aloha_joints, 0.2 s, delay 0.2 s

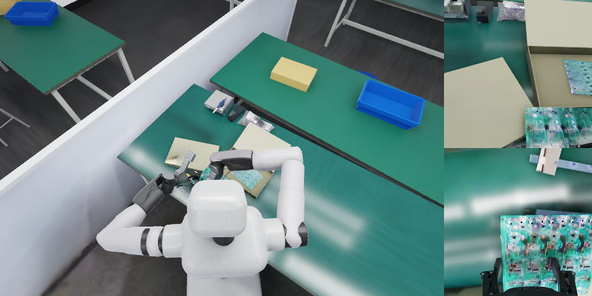R joints 87 17 -111 -95 10 30 60, 351 20 59, 5 5 -100, 68 73 7, 70. L joints -16 51 45 -107 -51 34 -4, 437 107 48, 50 -54 -67, -67 -74 10, 0. Camera -154 14 1256, 53 -3 -85, -5 -100 0
[-0.283, 0.896, 0.781, -1.864, -0.886, 0.595, -0.065, 0.00, 1.520, 0.288, -1.942, -1.663, 0.177, 0.525, 1.046, 1.00]

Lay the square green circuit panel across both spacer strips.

[-0.251, 0.973, 0.761, -1.882, -0.901, 0.546, -0.121, 0.00, 1.505, 0.223, -1.925, -1.634, 0.185, 0.572, 1.040, 1.00]
